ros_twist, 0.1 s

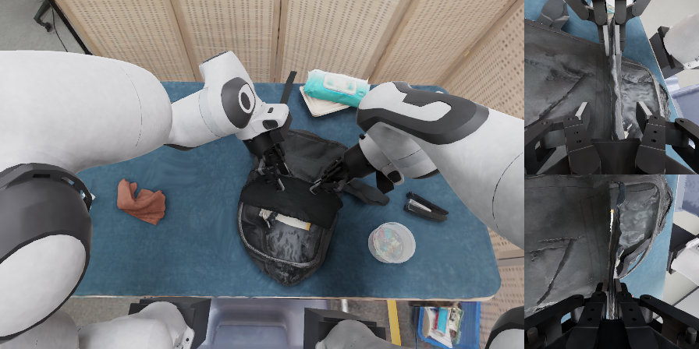R 381 -125 162, -29 61 -74, -85 19 49, 5. L 399 -31 156, -45 -49 -75, -89 19 41, 52. Camera 135 1 841, 36 2 -93, 9 -100 1

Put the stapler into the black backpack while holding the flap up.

right_twist: {linear: {x: 0.000, y: 0.000, z: 0.000}, angular: {x: 0.00, y: 0.00, z: 0.00}}
right_gripper: {position: 0.045}
left_twist: {linear: {x: 0.000, y: 0.000, z: 0.000}, angular: {x: 0.00, y: 0.00, z: 0.00}}
left_gripper: {position: 0.012}
